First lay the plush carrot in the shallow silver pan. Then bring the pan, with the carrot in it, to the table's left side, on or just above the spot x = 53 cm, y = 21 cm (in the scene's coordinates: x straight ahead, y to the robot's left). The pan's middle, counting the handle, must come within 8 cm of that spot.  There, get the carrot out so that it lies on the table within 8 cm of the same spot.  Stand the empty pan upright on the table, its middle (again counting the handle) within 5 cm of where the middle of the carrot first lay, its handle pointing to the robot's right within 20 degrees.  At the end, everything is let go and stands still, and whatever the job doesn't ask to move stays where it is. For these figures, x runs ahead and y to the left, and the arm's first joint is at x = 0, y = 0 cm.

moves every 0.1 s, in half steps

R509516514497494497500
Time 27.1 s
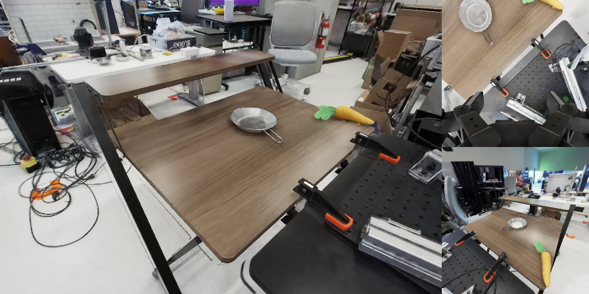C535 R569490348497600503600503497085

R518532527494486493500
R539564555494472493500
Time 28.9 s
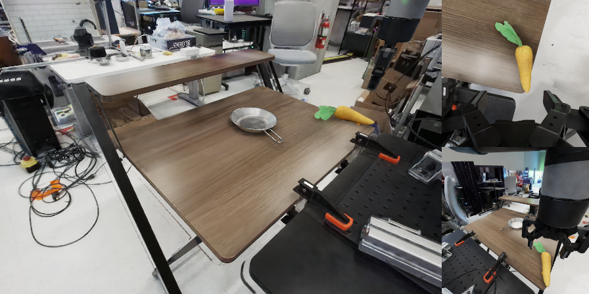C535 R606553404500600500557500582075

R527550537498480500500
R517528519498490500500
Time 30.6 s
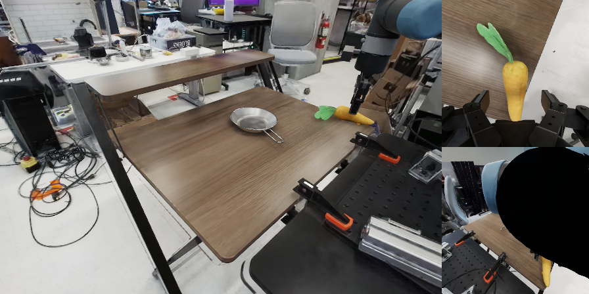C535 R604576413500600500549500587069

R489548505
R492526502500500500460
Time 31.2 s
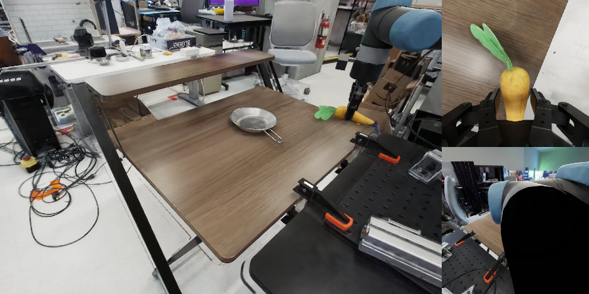C535 R603580413500600500549500587035

R498500500500498500460
R498500500500500500472
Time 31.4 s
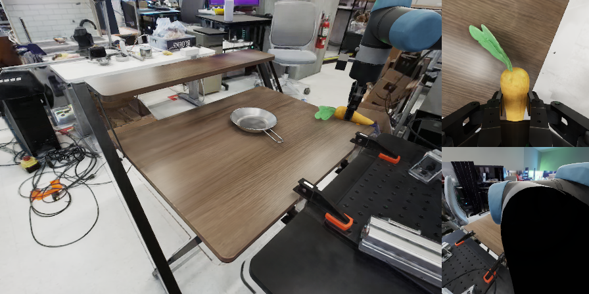C535 R603580413500600500548500588028

R500500500500500500472
R500498500500500500476
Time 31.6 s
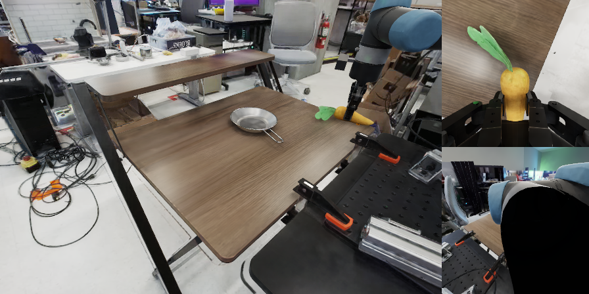C535 R603580413500600500548500588024

R500498500500500500476
R492478500500502500476
R483458498500504500490
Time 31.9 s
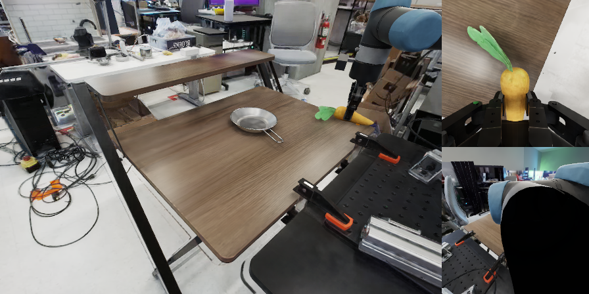C535 R603580413500600500548500588024

R452422496500512500490
R425390494500518500490
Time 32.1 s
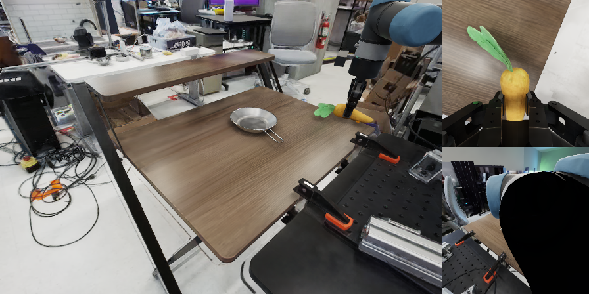C535 R601576413500600500550500587024

R383392491500528500490
R349404487500536500490
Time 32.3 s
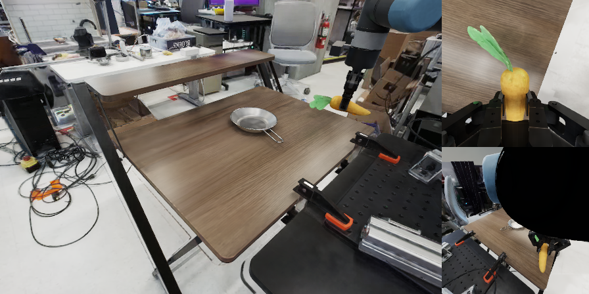C535 R597571412500600499553500585024

R322438485502544500490
R305468482502548500490
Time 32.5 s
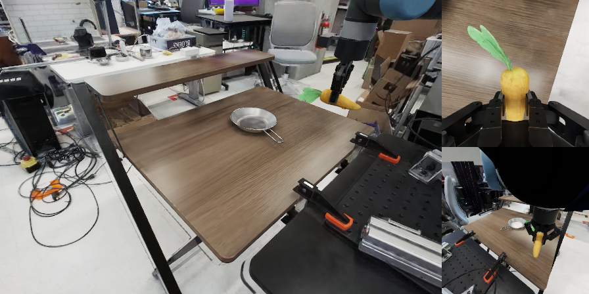C535 R587566411500600499559501581024

R297492480502550500490
R292508479502550500490
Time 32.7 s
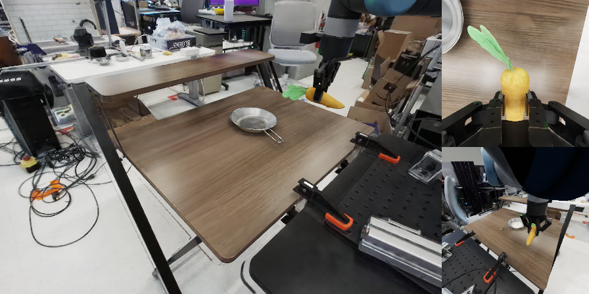C535 R575565410500600500567500574024

R292518477500550500490
R290524477500550500490
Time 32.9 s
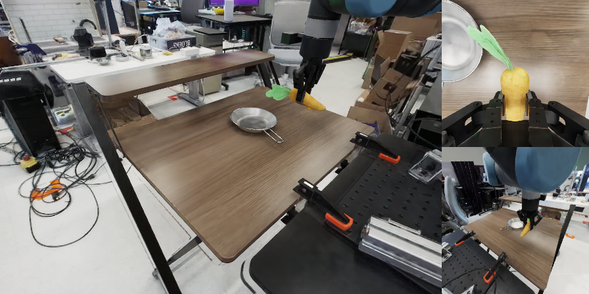C535 R562565409500600500575500567024

R292526477500550500490
R294528479500550500490
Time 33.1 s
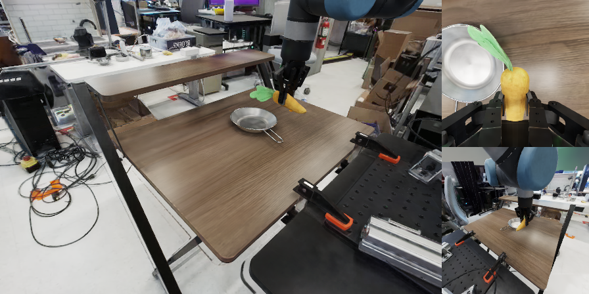C535 R550567408500600500581500558024

R321524481500544500490
R350522482500536500490
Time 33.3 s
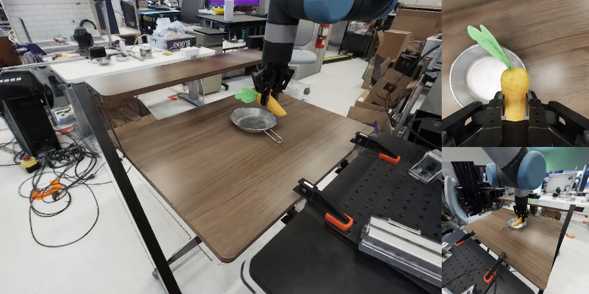C535 R535569406500600500588500548024

R397514488500524500490
R437510492500516500490
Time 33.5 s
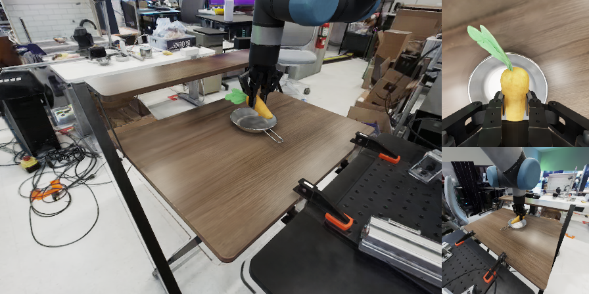C535 R529570406500600500590500543024

R466506495500508500490
R484502500
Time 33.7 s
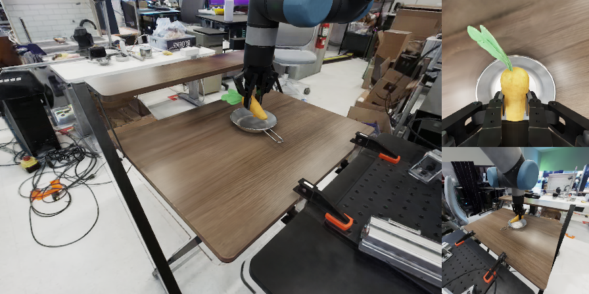C535 R526570405500600500591500541024

R492502500
hold
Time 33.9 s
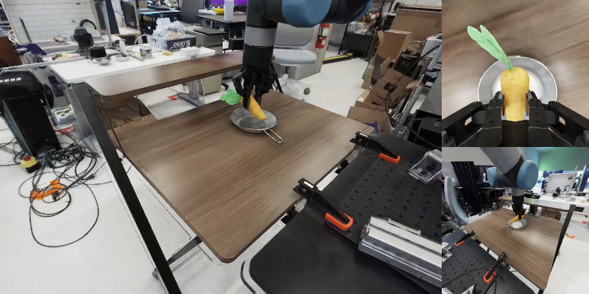C535 R525570405500600500591500540024

hold
hold
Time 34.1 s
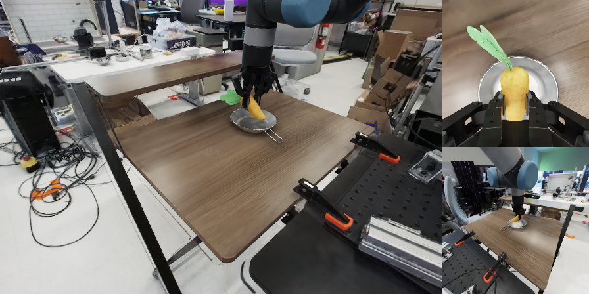C535 R525571405500600500592500540024

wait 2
R506518501
R511536502
R511534502
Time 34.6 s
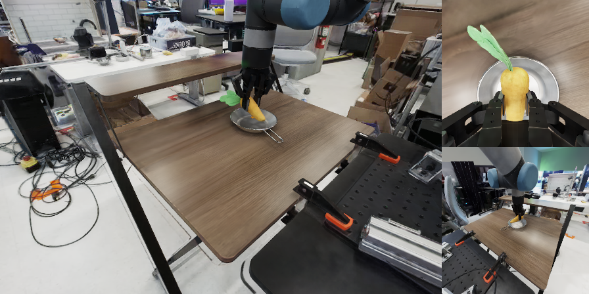C535 R525572405500600500592500540024

R510528500
R508518500500500500526
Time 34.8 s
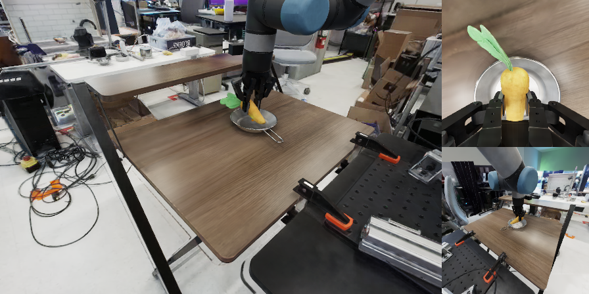C535 R525574405500600500592500540024

R506510501500500500526
R506506501500500500526
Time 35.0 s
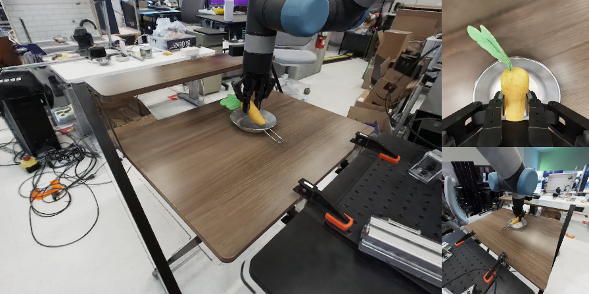C535 R525574405500600500592500540026

R504504499500500500526
R504502499500500500522
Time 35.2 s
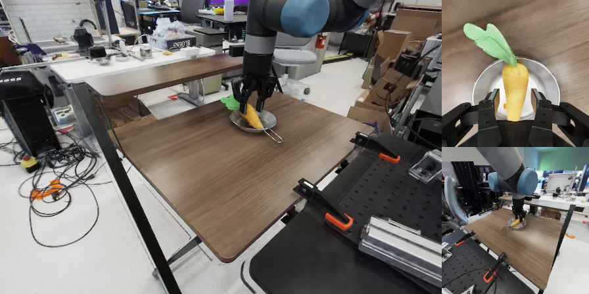C535 R526575405500600500592500540046

R504502499500500500507
R505476493
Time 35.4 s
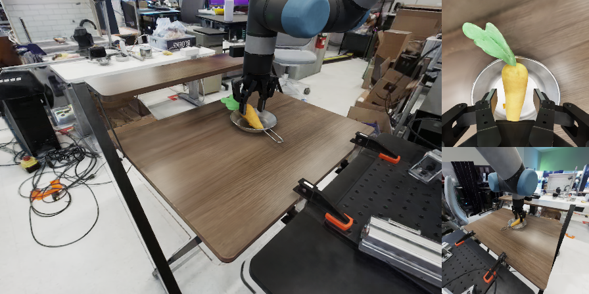C535 R526575405500600500592500540049

R506452488504500501500
R521428448513500505500
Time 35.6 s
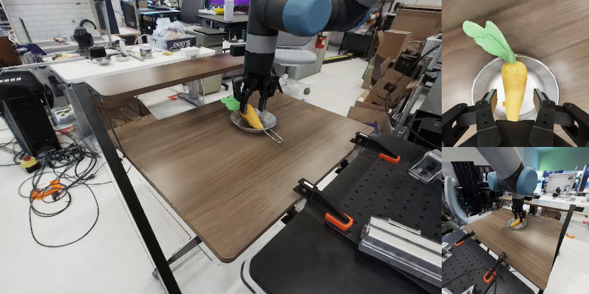C535 R526573404500600500592500540049

R538412412523500509500
R557434368532500513500
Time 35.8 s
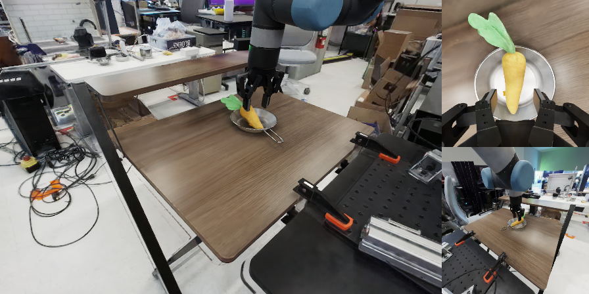C535 R529569400498600504592500540049

R568458339538500516500
R565482344536500516500
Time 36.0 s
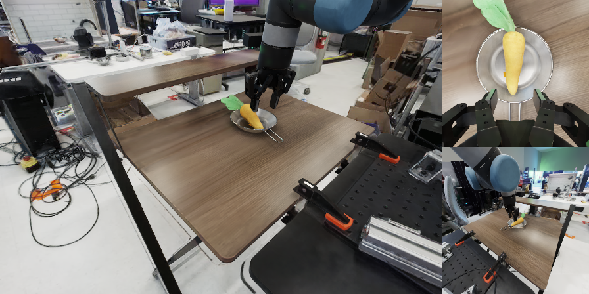C535 R531566394496599509592500540049

R559494360534500515500
R539496401525500511500
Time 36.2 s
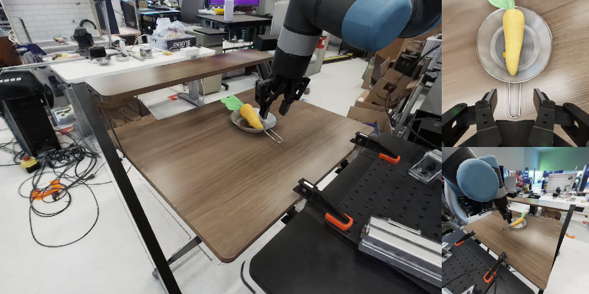C535 R536566382492598518592500540049

R525496437516500507500
R511494467509500504500
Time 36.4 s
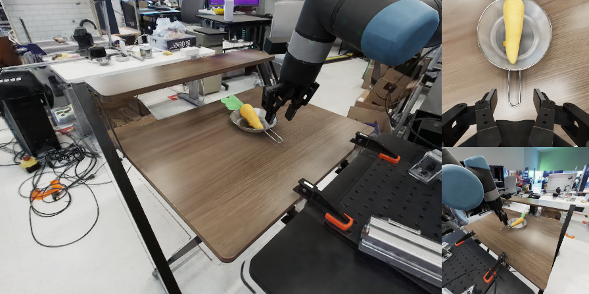C535 R539566377490597522592500540049

R504494483
R498494492
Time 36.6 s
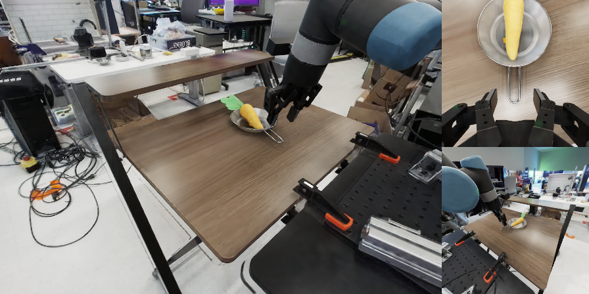C535 R539566376490597523592500540049

R497494497
R496494499
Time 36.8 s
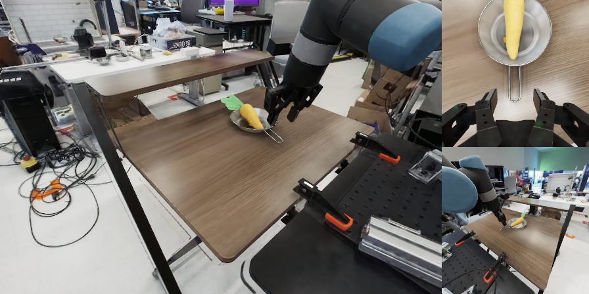C535 R539566376490597523592500540049

R496494501
R498496502
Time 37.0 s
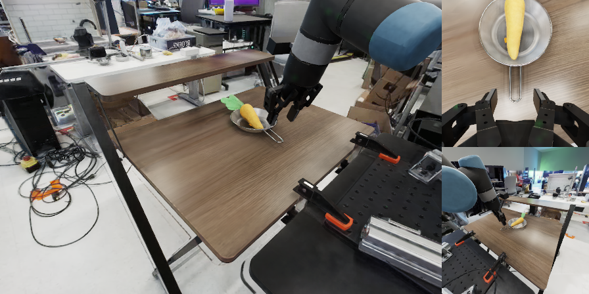C535 R539566376489597524592500540049

hold
hold
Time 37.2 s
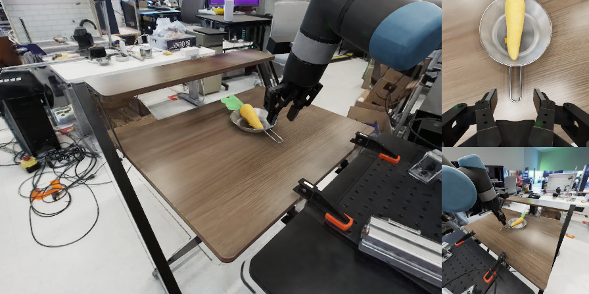C535 R539565376489597524592500540049

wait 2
R497518507
R496536511
R492566520
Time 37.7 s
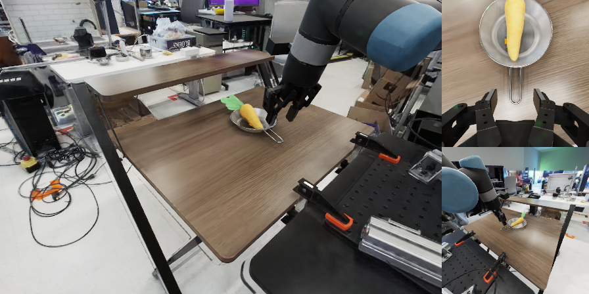C535 R538567376489597524592500540049

R491588525
R491586523
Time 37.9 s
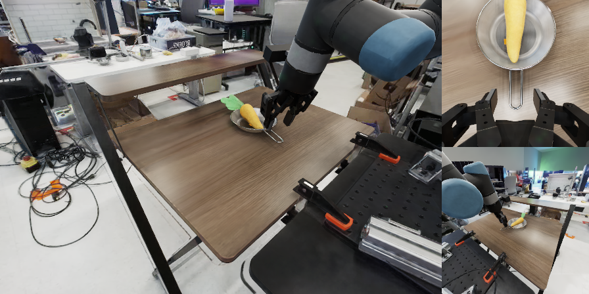C535 R538571378489597524592500540049

R494576518
R496554511
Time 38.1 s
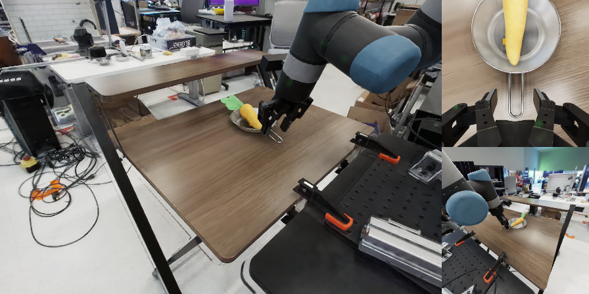C535 R537576379489597524592500540049

R499536506
R501522504
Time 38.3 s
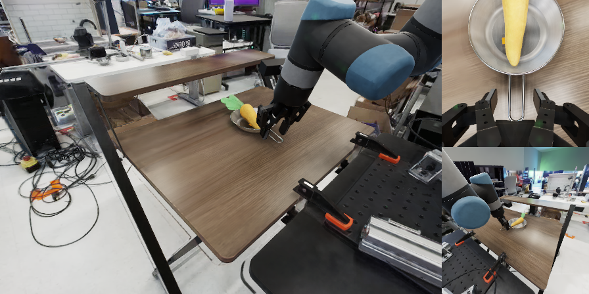C535 R537578380489597524592500540049

R502512502
R502508502500498500460
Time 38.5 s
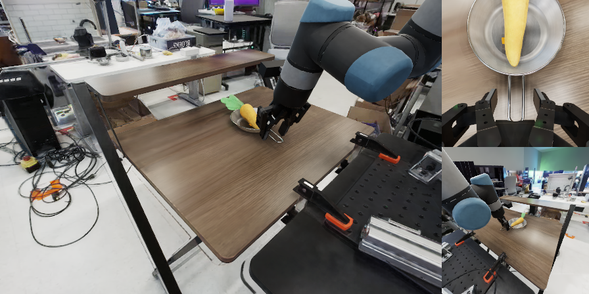C535 R537579380489597524591500540049

R502506502500498500460
R502504500500498500460
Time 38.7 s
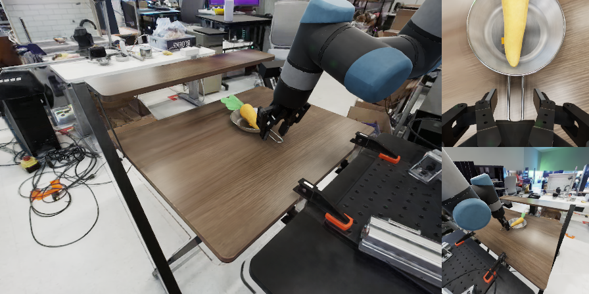C535 R537579380489597524591500541044

hold
R502502498500500500462
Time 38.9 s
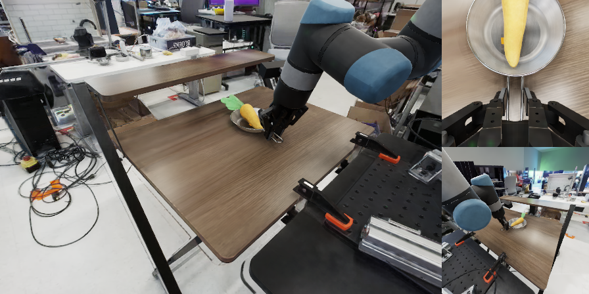C535 R537579380489596524591500541023

R502502498500500500477
R500500498498500500478
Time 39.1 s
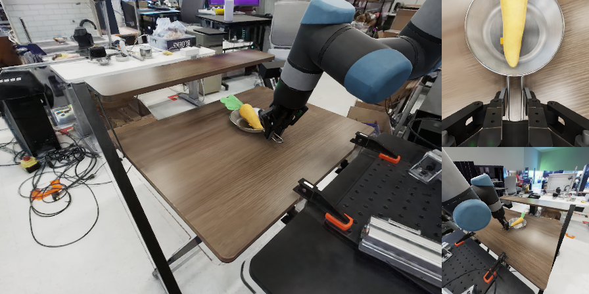C535 R537579380489596524591500541022

R500500498498500500478
R499480494498496498478
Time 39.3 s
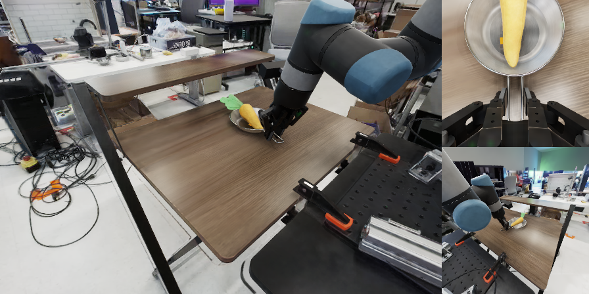C535 R537579380489596524591500541022

R498458490500490498490
R491436467500460500490
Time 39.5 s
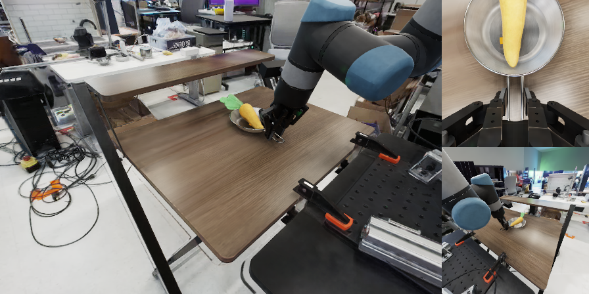C535 R537578379489597523590500543022

R482420447502432500490
R470440429502402502490
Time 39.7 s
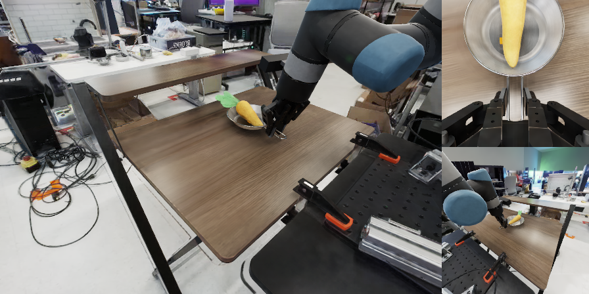C535 R536574376487597521585500553022

R461464417502382502490
R450488413500370502490
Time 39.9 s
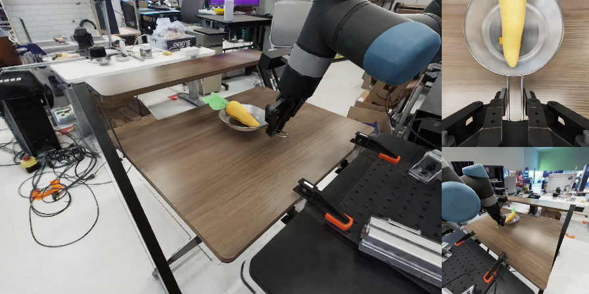C535 R534572372482597517570500572022

R439506413500364502490
R430514415500362502490
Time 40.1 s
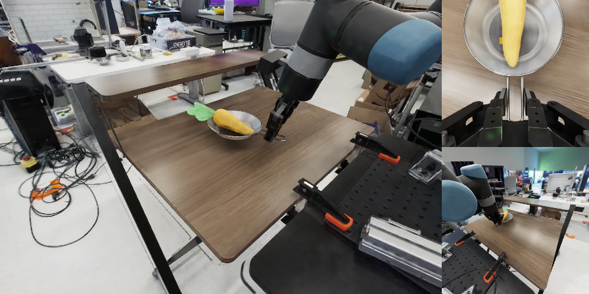C535 R532572368479597513553500585022

R420518419502362502490
R425516433502380502490
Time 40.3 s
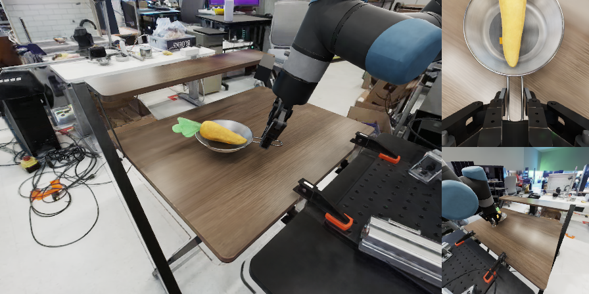C535 R527573361475597504520501598022

R432514445502400502490
R451508464500432502490
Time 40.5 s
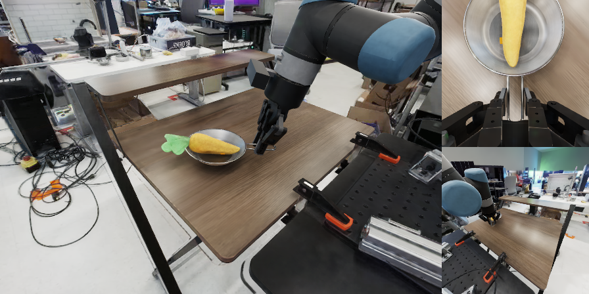C535 R523574358475597499498500600022

R467504479500458502490
R479500488500476502490
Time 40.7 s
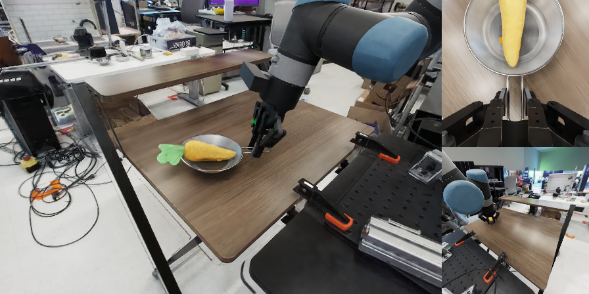C535 R521575356475597496487501599022

R487498495500488500490
R491498498502494500490
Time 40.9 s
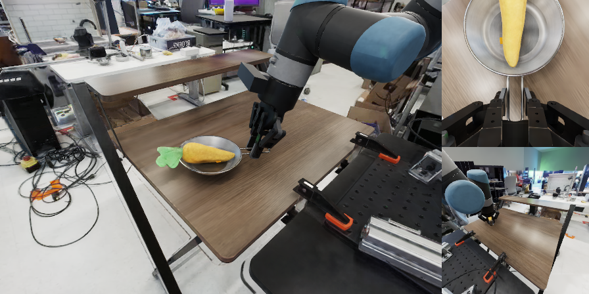C535 R520575355475597495484501599022

R494498499
R496498501
